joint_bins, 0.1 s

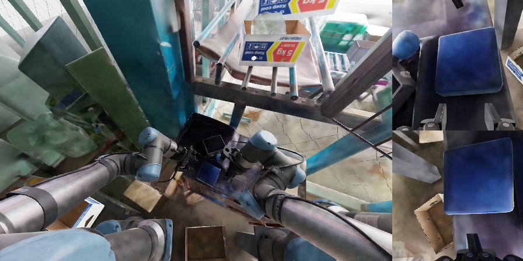R joints -45 -83 -145 -36 111 -19, 266 -97 83, -16 33 -93, 87 -39 -29, 0. L joints -84 -87 -144 -43 58 125, 329 61 77, -3 -55 -83, -89 40 -23, 46. Camera 69 3 778, 56 7 -83, 8 -100 -4

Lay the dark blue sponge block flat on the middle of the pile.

128 123 128 133 128 126 0 128 125 125 136 128 124 133
